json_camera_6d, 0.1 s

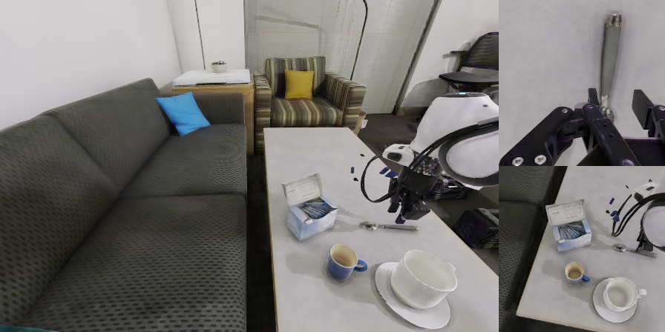R 436 145 590, 2 84 54, -9 54 -84, 40. Camera 511, -2 -84 -55
{"arm": {"position": [0.436, 0.145, 0.590], "rotation": [0.996, 0.034, -0.084, -0.089, 0.540, -0.837], "gripper": 0.040}}

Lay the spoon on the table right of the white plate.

{"arm": {"position": [0.435, 0.147, 0.592], "rotation": [0.996, 0.028, -0.084, -0.086, 0.541, -0.837], "gripper": 0.040}}
